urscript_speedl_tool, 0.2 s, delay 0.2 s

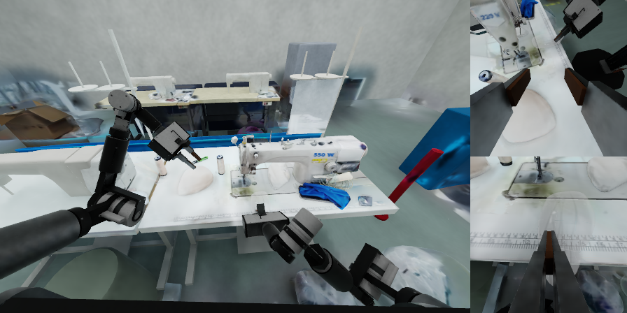R 80 586 383, -8 64 76, 99 0 11, 0. L -165 402 491, 65 74 -17, -24 0 -97, 44. Base. Head 0 37. Camera 604, -1 61 79, 100 2 0

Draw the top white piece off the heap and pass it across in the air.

speedl(in_tool([0.023, 0.000, -0.022, 0.00, 0.00, 0.00]), a=5) # right
rq_move(255) # right
speedl(in_tool([0.000, 0.000, 0.000, 0.00, 0.00, 0.00]), a=5) # left
rq_move(102) # left
set_base([0.000, 0.000, 0.00])
set_head([0.00, 0.00])
